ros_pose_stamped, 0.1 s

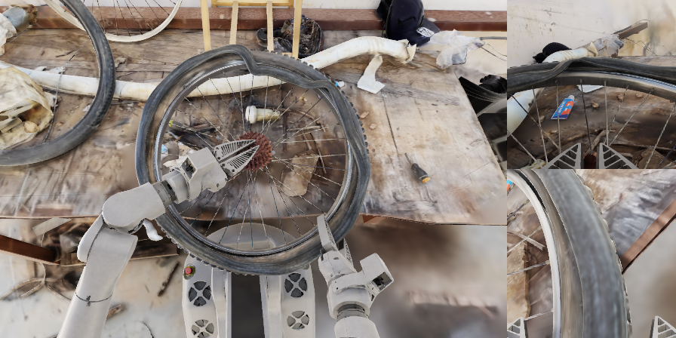R 195 -253 50, 77 -17 -62, -58 -60 -55, 91. L 407 -48 179, 55 -79 -28, -84 -52 -18, 10. Base. Camera 80 -29 760, 41 -3 -91, -8 -100 0
right_pose: {position: {x: 0.1951, y: -0.2531, z: 0.0496}, orientation: {x: -0.791, y: 0.429, z: -0.419, w: 0.120}}
right_gripper: {position: 0.0913}
left_pose: {position: {x: 0.4067, y: -0.0482, z: 0.1790}, orientation: {x: 0.671, y: -0.435, z: 0.555, w: 0.229}}
left_gripper: {position: 0.0098}
base: {forward: 0.0000, left: 0.0000, turn_left: 0.000}

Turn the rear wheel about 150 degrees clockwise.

right_gripper: {position: 0.0955}
left_pose: {position: {x: 0.4068, y: -0.0481, z: 0.1791}, orientation: {x: 0.671, y: -0.434, z: 0.555, w: 0.229}}
left_gripper: {position: 0.0027}
